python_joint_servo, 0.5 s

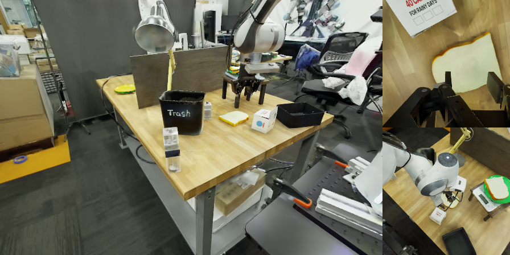R joints -10 23 -3 -124 7 148 2, 563 -117 118, 3 4 -100, 34 94 4, 50. Camera 24 571 445, 71 -51 -49, -59 -81 -2
arm.servo_j([-0.166, 0.405, -0.047, -2.160, 0.119, 2.585, 0.033])
arm.gripper.move(0.050)

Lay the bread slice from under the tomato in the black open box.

arm.servo_j([-0.178, 0.574, -0.008, -1.973, 0.017, 2.550, -0.227])
